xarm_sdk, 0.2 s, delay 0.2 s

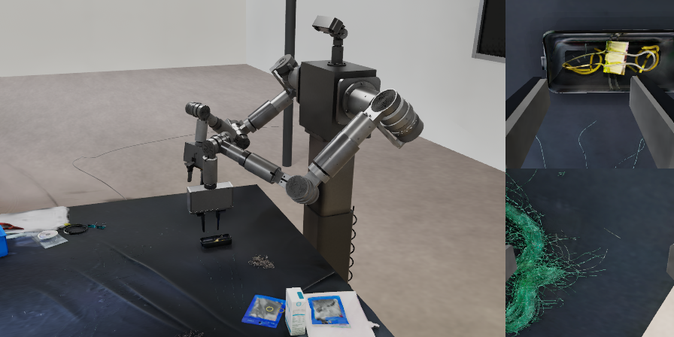R 496 -264 90, 17 7 -98, 38 -93 0, 80. L 546 147 80, 0 -8 -100, -100 1 0, 40. Camera 946 1677 872, -32 -88 -34, -94 34 0
right.set_servo_cartesian([496.0, -264.3, 89.9, -179.9, -10.5, 22.3])
right.set_gripper_position(850)
left.set_servo_cartesian([545.9, 147.5, 80.4, -179.7, -4.8, -90.3])
left.set_gripper_position(426)

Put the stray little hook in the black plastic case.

right.set_servo_cartesian([495.3, -261.9, 88.9, -180.1, -10.5, 22.6])
left.set_servo_cartesian([526.0, 164.3, 107.4, -179.7, -12.0, -90.0])
left.set_gripper_position(846)
